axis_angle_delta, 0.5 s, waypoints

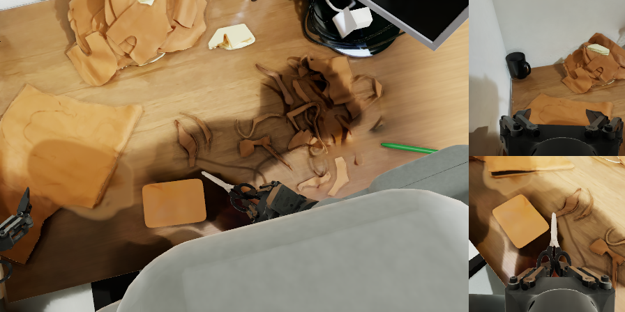R 203 -61 77, 34 35 -87, 72 -69 0, 14. L 304 347 228, 80 -18 -57, -24 -97 -3, 89. Camera 112 -15 1082, 17 -4 -98, -25 -97 0

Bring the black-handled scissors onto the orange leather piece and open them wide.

right position: 0.7 4.7 -4.7; rotation: 0.02 -0.03 1.00 23.8; gripper: 0.0
